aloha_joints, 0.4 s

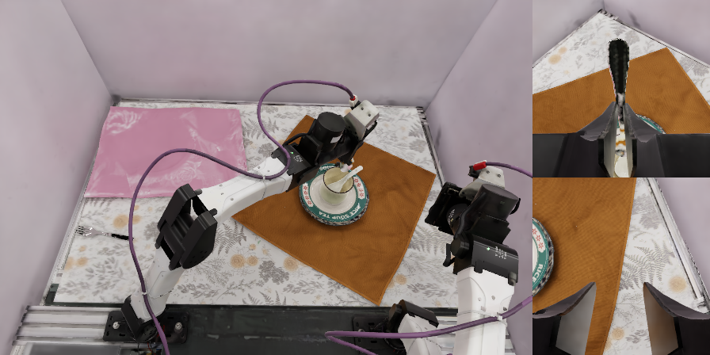R joints -22 47 48 -38 -1 0, 241 -398 201, 75 -29 -59, -36 -93 0, 49. L joints -51 127 114 0 2 0, 413 -210 240, 59 -78 -22, -80 -61 0, 7. Camera -96 28 878, 52 -1 -85, 2 -100 2
[-0.898, 2.210, 1.984, 0.000, 0.034, 0.005, 0.08, -0.382, 0.818, 0.842, -0.658, -0.013, 0.002, 0.53]

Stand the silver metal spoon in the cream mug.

[-0.898, 2.167, 1.717, 0.246, 0.034, 0.007, 0.00, -0.382, 0.818, 0.842, -0.658, -0.013, 0.002, 0.53]
